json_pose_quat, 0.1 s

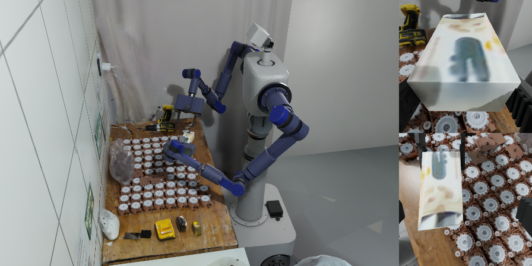R 410 -17 238, 29 60 -75, 92 -40 4, 82. L 421 78 168, -32 -88 -36, -94 35 -2, 52. Camera 515 1619 1291, -9 -82 -56, -99 11 0
{"right": {"position": [0.410, -0.017, 0.238], "rotation": [0.180, -0.779, -0.517, -0.305], "gripper": 0.082}, "left": {"position": [0.421, 0.078, 0.168], "rotation": [0.461, 0.465, -0.681, 0.328], "gripper": 0.052}}

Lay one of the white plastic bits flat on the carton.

{"right": {"position": [0.445, -0.061, 0.239], "rotation": [0.159, -0.803, -0.473, -0.327]}, "left": {"gripper": 0.012}}
